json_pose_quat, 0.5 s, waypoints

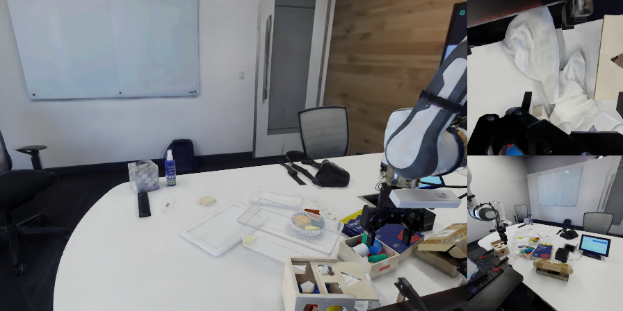R 303 50 215, -10 3 -99, 27 96 0, 88. Camera -152 611 669, 90 -28 -34, -29 -96 2
{"arm": {"position": [0.303, 0.050, 0.215], "rotation": [0.054, -0.135, -0.989, -0.008], "gripper": 0.088}}

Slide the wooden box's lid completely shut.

{"arm": {"position": [0.292, 0.060, 0.203], "rotation": [0.052, -0.149, -0.987, -0.004]}}
